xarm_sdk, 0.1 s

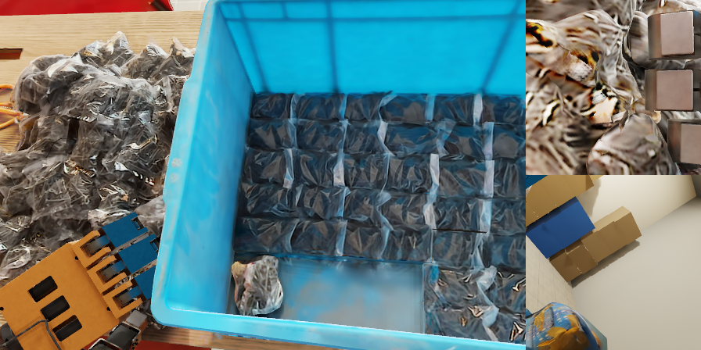R 326 -426 123, 93 2 -37, 0 100 4, 114, tips -129 -30 147, -226 -162 112, -204 -195 108, -175 -220 96. L 432 245 38, 17 10 -98, 99 -6 16, 39, tips -132 59 130, -144 114 121, -107 130 124, -81 153 113. Camera 389 -72 758, 32 22 -92, 17 -97 -17
right.set_servo_cartesian([325.6, -426.0, 122.5, 173.3, 68.0, 173.9])
right.set_gripper_position(850)
right.move_thumb(-129.0, -29.9, 147.3)
right.move_index(-225.9, -162.0, 111.6)
right.move_middle(-203.7, -194.8, 108.1)
right.move_ring(-175.3, -220.4, 95.6)
left.set_servo_cartesian([432.1, 244.7, 37.5, 170.7, -6.1, 87.5])
left.set_gripper_position(271)
left.move_thumb(-132.3, 59.0, 129.6)
left.move_index(-143.7, 114.2, 121.4)
left.move_middle(-107.4, 130.2, 124.0)
left.move_ring(-81.3, 152.5, 112.9)

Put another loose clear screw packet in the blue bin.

right.set_servo_cartesian([324.6, -424.4, 121.3, 173.3, 67.9, 173.9])
right.move_index(-225.5, -161.8, 111.9)
right.move_middle(-202.9, -194.3, 108.8)
right.move_ring(-174.9, -220.1, 96.0)
left.set_servo_cartesian([433.8, 244.2, 36.7, 170.7, -6.1, 87.8])
left.set_gripper_position(275)
left.move_thumb(-132.7, 59.9, 128.7)
left.move_index(-145.8, 116.2, 121.5)
left.move_middle(-109.3, 132.6, 126.1)
left.move_ring(-83.2, 154.8, 114.5)
